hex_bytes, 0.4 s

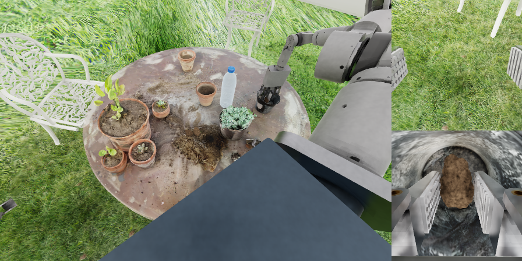R 389 720 715, 1 100 0, 99 -1 10, 29. L -720 736 161, -45 68 58, 80 1 60, 81. Base. Head -36 54. Camera 777, 1 82 57, 100 -1 0

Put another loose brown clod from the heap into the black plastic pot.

8047FE82280080080071A800800800800800800005800800800800800
